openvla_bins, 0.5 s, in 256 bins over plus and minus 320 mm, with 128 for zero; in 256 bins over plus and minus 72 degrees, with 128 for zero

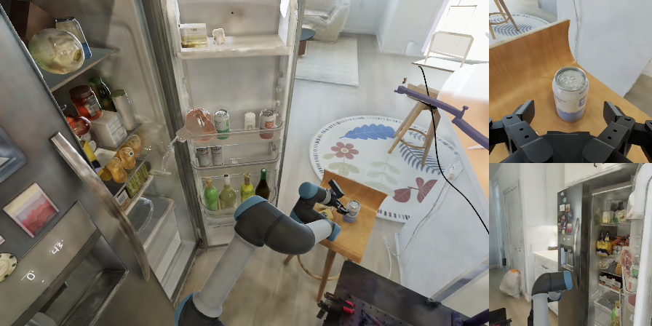R 496 206 1330, 77 31 56, 26 65 -71, 85. Camera 1797, 0 -72 -69

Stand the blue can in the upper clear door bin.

135 131 133 127 128 127 254
